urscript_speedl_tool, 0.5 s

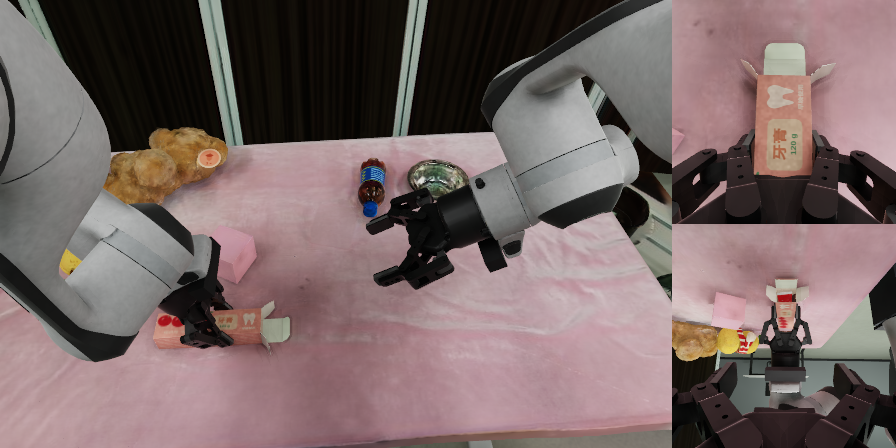R 62 525 425, -86 51 -6, 7 0 -100, 85. L -178 699 409, 42 91 3, 6 0 -100, 43. Camera 725, 1 74 67, 100 -1 0

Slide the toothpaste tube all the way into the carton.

speedl(in_tool([0.002, -0.003, 0.002, 0.00, 0.00, -0.01]), a=5) # right
rq_move(1) # right
speedl(in_tool([-0.004, -0.001, 0.002, 0.00, -0.01, 0.00]), a=5) # left
rq_move(59) # left
